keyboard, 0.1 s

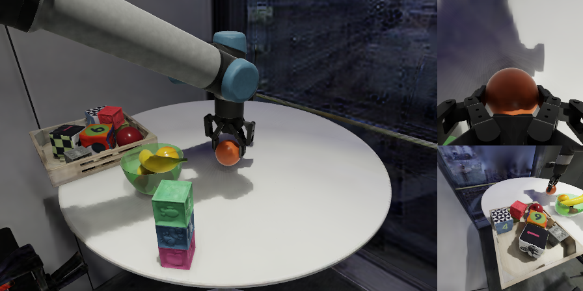R 23 406 711, -1 100 -1, 90 0 -43, 64. Camera 461, -1 48 88, 100 1 0

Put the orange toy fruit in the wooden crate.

> x40
